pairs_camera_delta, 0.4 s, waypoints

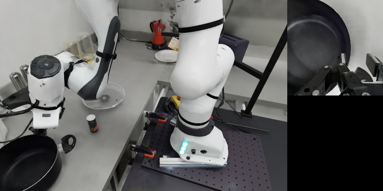R -363 131 671, -36 60 71, 45 -56 70, 39. Camera 682, 0 -79 -62

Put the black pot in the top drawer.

position x=-33 y=+52 z=+60 rotation rx=-0.2 ry=+0.2 rz=+0.3 grip=+1
